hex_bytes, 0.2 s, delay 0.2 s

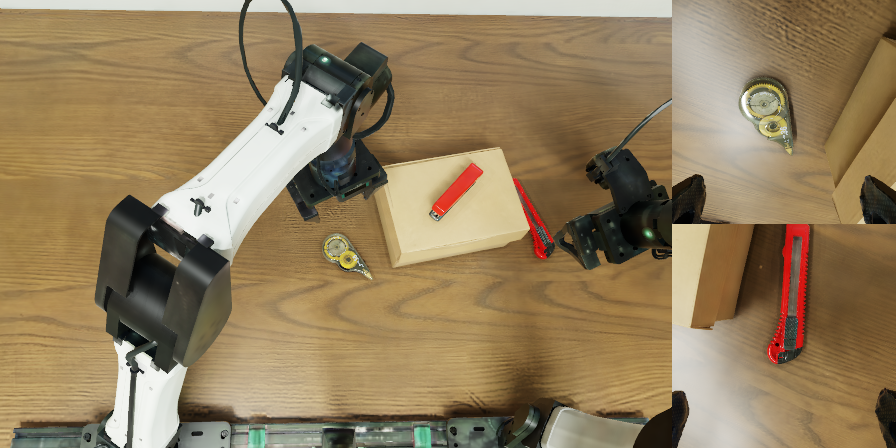R 375 645 224, -17 94 31, 89 2 45, 90. L 28 658 257, 13 98 -14, 90 -6 44, 74. Camera 786, 3 94 33, 100 -3 0

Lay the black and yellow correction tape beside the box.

7FF8047FE80080080003580F7EE83B8107C579F2F9
